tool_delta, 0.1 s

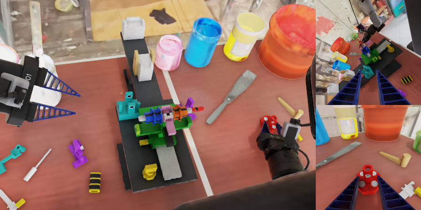R 486 832 497, 11 26 96, 99 0 -11, 40. L -91 514 322, 91 42 6, -20 55 -81, 33. Camera 856, 11 83 54, 99 -14 0

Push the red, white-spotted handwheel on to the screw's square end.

R502500507499500500501 L500500500500500500499
